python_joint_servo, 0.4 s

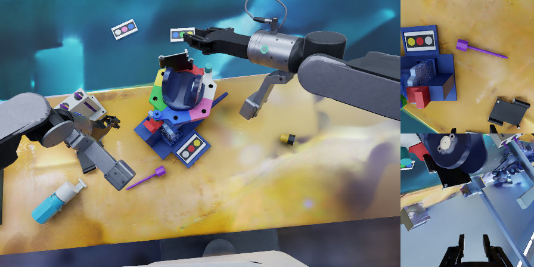R joints 98 54 -112 -109 -56 -7 5, 498 -4 299, 54 75 -39, -53 66 53, 29. L joints -111 64 132 -117 7 1 -58, 362 238 125, 16 -6 -99, -62 77 -14, 55. Camera 151 -13 854, 25 3 -97, -9 -99 -6
right.servo_j([1.709, 0.942, -1.949, -1.908, -0.971, -0.119, 0.087])
right.gripper.move(0.029)
left.servo_j([-1.929, 1.118, 2.298, -2.038, 0.119, 0.017, -1.012])
left.gripper.move(0.055)

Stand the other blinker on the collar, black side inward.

right.gripper.move(0.028)
left.servo_j([-1.830, 1.292, 2.294, -2.126, 0.435, -0.133, -1.036])
